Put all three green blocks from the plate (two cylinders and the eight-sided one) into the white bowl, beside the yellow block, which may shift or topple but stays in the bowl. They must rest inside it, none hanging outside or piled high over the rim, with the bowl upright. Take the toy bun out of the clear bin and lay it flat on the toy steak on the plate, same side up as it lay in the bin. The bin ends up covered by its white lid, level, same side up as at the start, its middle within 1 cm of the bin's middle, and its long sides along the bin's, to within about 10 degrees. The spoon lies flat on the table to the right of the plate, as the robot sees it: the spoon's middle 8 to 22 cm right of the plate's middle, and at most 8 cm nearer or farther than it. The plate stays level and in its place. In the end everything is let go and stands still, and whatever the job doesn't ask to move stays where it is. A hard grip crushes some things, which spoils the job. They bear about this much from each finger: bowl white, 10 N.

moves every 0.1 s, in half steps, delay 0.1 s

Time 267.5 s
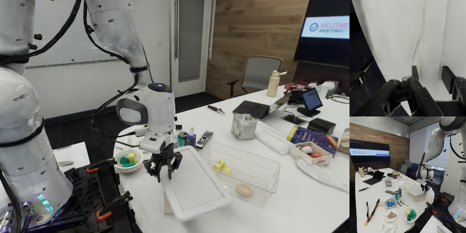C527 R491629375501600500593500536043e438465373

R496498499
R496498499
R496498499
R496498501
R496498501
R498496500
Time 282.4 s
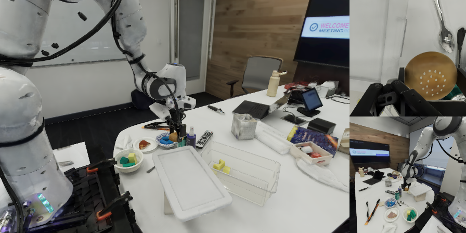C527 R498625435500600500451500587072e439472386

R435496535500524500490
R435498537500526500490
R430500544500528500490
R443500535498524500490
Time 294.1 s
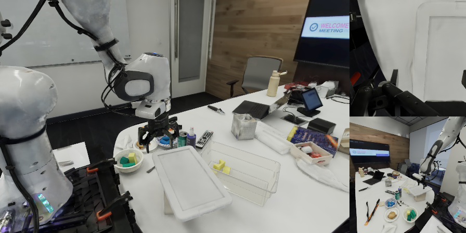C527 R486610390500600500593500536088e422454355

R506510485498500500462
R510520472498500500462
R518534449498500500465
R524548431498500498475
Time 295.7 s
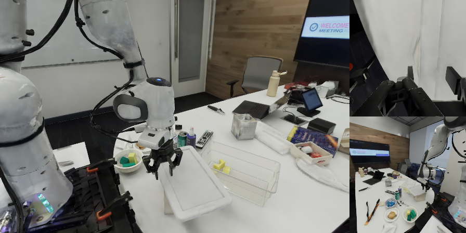C527 R491625374501600500594499534050e435462370

R503536506
R503534506
R503530506
R503524506
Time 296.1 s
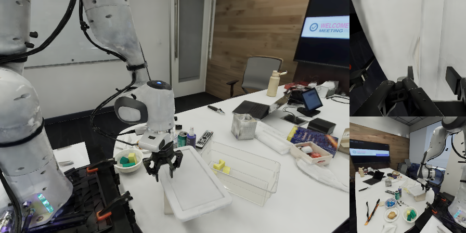C527 R491627374501600500594499534050e437463371

R501522506
R501520506
R501518506
R501516506
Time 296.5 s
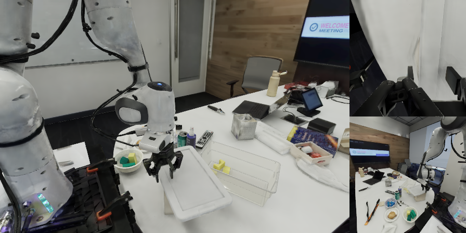C527 R491628374501600500594499534050e438464372

R503512504
R500508502
hold
hold
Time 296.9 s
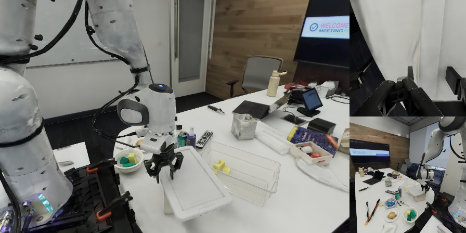C527 R491630375501600499594500535050e439465374

hold
R498502498500500502460
R498502498500500502460
R496502499500500502460
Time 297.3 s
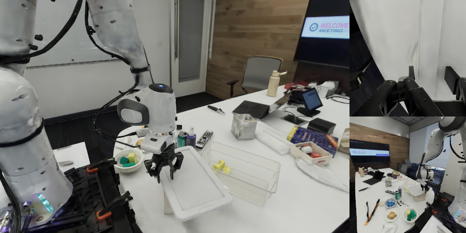C527 R492630375501600499594499535042e439465374

R489506496500500502462
R485502494499500504472e498498498
R485502494499500504476
R485502494499500504476
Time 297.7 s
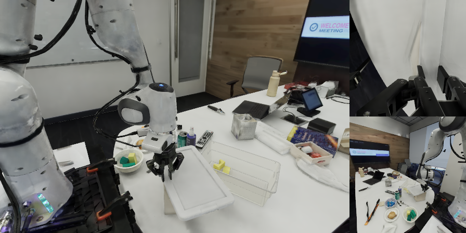C527 R493629375502600500594498535024e439465373

R485502494499500504476
R485502494
R485502494
R485502494
R485502494
R485502494
R485502494
R485502494
R485502494
R485502494
R485502494
R485502494
R485502494
R485484494
R487464494
R511450502499496504490
R531436515503494504490
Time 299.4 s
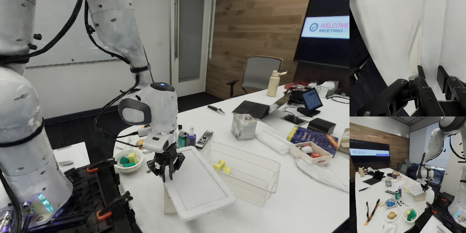C527 R494628374502600498593499537024e438465373

R551444528505488503490
R568458536507482503490
R574472533505478503490
R579484528503472506490
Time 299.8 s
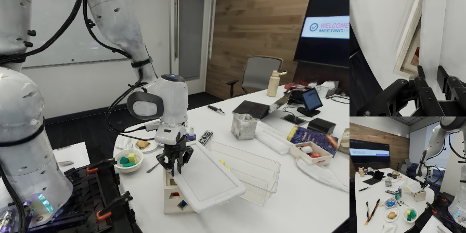C527 R503623377502600499590498543024e436464373

R586492521501468506490
R584498517499468504490
R586500519499466504490
R587500523499464504490
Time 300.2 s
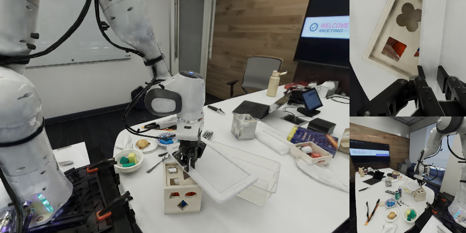C527 R516622381502600500582498557024e441467374

R578500522499468504490
R582498521499468504490
R587496523499466504490
R587494523499466504490
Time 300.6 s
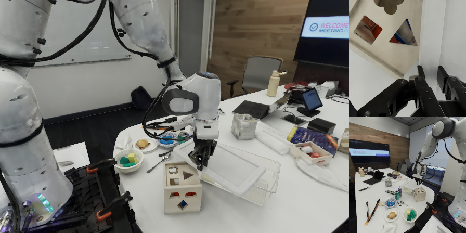C527 R528623384502600500572499570024e447472377

R593494522499468504490
R595492521498470502490
R597492521498472502490
R595502521498480502490
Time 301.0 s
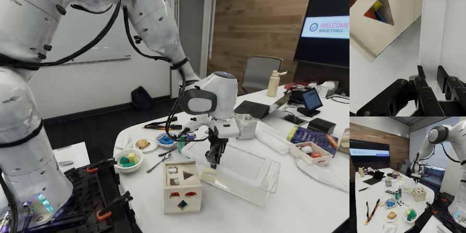C527 R541623388502600501560498580024e454478378

R588508518496486503490
R579512516496492503490
R558506511496494503490
R539512506496496503490
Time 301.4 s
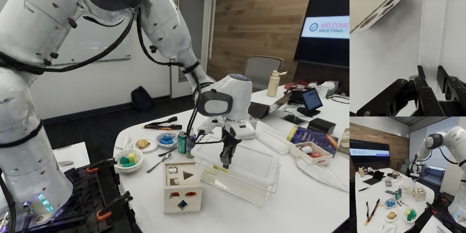C527 R552626391501600501555498584024e460485379

R525512502
R514512502
R510508500
R511502502
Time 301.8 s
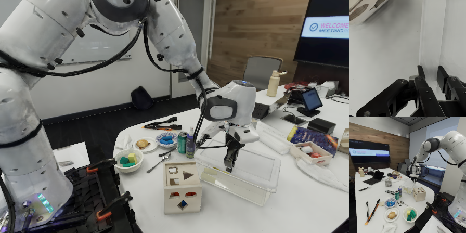C527 R555631391501600500554499584024e463491380

R511494502
R511492502
R510494500
R508496501
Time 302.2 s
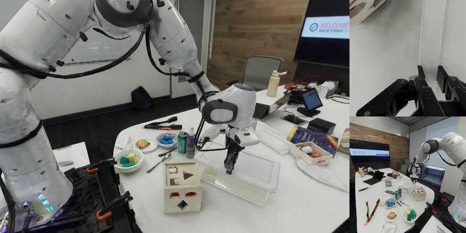C527 R556634391500600500553500584024e465493381

R506498499
R506496499
R506494499
R506492499
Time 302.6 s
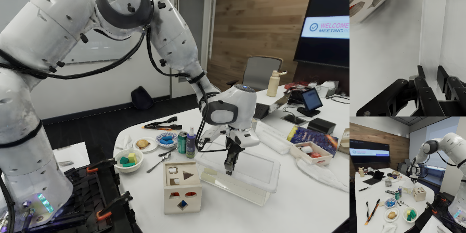C527 R556635391500600500553500585024e465494380

R504492501
R504492499
R504490499
R504490499
R504492499
R502492498
R500494498
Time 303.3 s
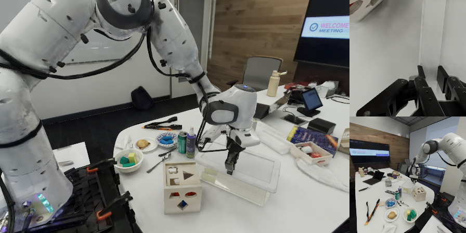C527 R557635392500600500553500585023e465494380

R497494496
R497494496
R498494498
R498494498
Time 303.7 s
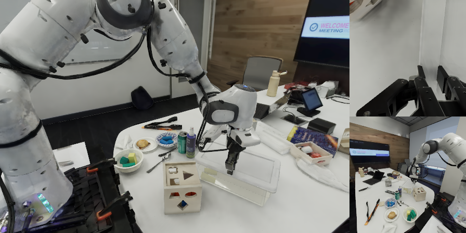C527 R557635391500600500553500585023e465494380

R498496498
R496496501
R496496501
R496496501
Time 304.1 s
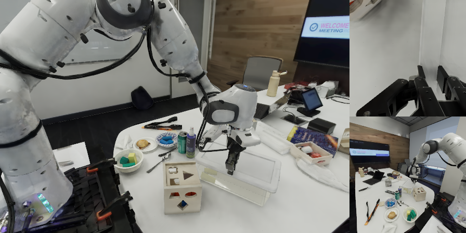C527 R557634391501600500553500585023e465494380

R496496501
R494498501
R494500501
R494500499
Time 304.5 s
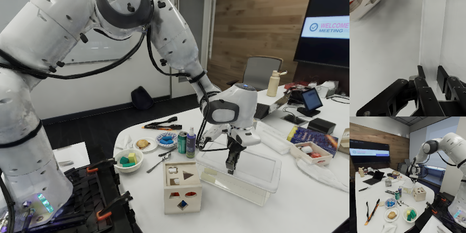C527 R557634391501600500553500585023e465494380

R494500499
R494500499
R496500501
hold
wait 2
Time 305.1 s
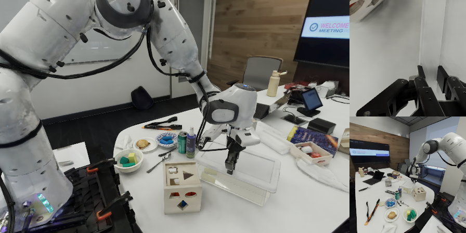C527 R556634391500600500553500585023e465493380

hold
hold
R500500498500500500537
R500500498500500500537
R500500500500500500536
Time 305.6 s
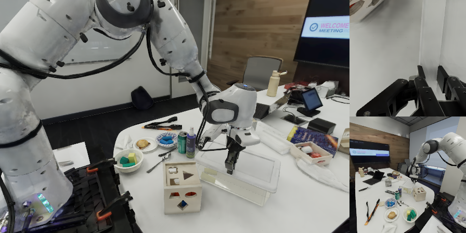C527 R556634391500600500553500585028e465493380

R500500500500500500528
R500502500500500500519
R500504498500500500510
R500504500
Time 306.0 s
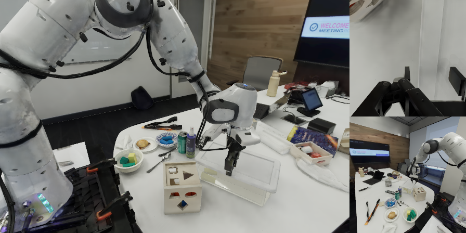C527 R556634391500600500553500585059e465493380

R500502500
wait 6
R500482500
R500462502
R485432510
R470408517
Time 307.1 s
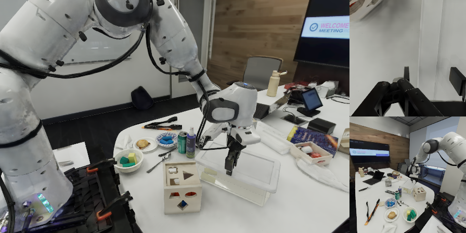C527 R557632391501600500553500585060e464492380

R442408529
R421414539
R426440532
R442462519
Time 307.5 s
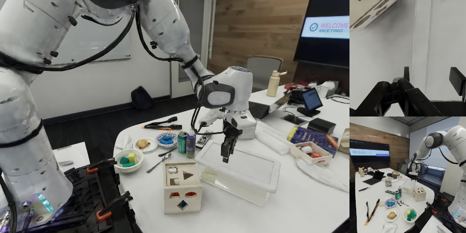C527 R551620397501600500553499585060e457483380

R460478506
R476486500
R482488499
R484486503
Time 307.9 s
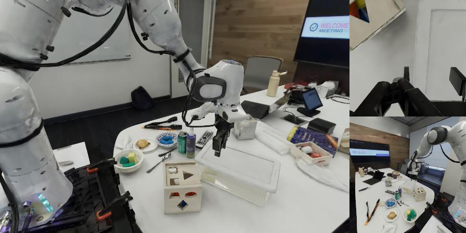C527 R545616399500600500553500585060e452478380

R490488504
R494490501
R500492498
R502492498
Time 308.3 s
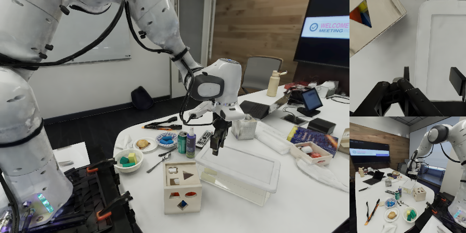C527 R543616400500600500553500585060e451477380

R504494497
R502494498
R502494500
R502496500
hold
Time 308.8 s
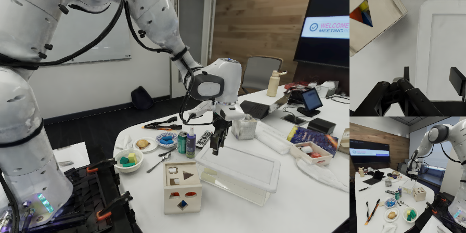C527 R543615399500600500553500585060e451477380

hold
hold
hold
hold
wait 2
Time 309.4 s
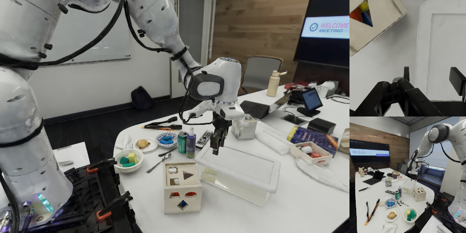C527 R543615399500600500553500585060e451477380

hold
hold
hold
hold
